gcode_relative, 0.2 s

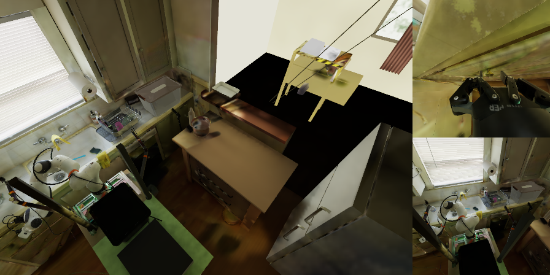R 250 636 -137, 58 51 -64, 2 -79 -61, 50. Camera -1226 -92 1649, 43 -48 -77, -74 -67 0

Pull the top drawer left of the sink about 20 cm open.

G91 G1 X1.4 Y1.3 Z-1.7 A0.0 B0.0 C0.0 S50.4
